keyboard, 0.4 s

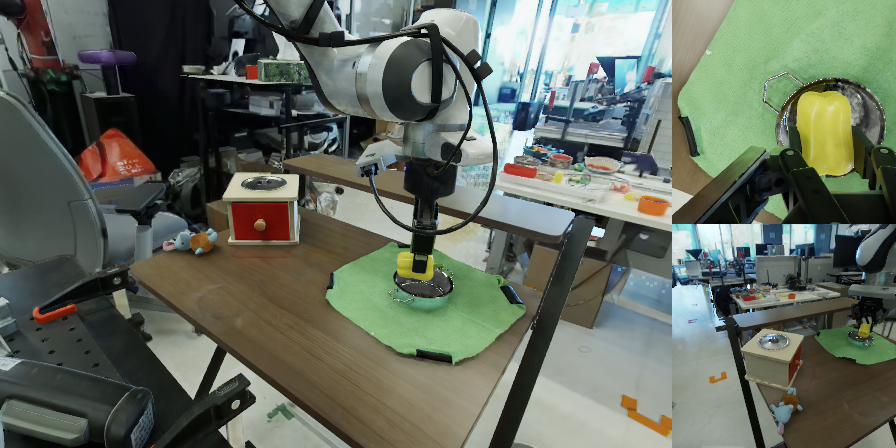R 143 298 534, 0 100 -3, 20 3 98, 40. Camera 379, 1 41 91, 100 -3 0

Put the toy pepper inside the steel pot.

> d2 f18 s1 x40
